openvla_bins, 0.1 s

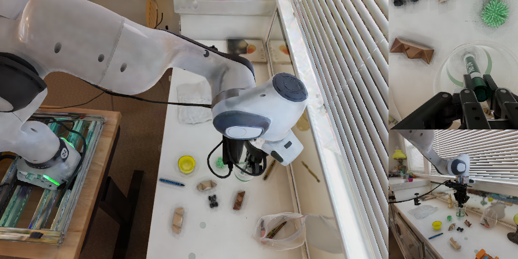R 165 101 719, -2 52 85, 5 -85 52, 18. Camera 764, 0 -55 -83

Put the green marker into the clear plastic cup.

128 128 128 128 128 128 0
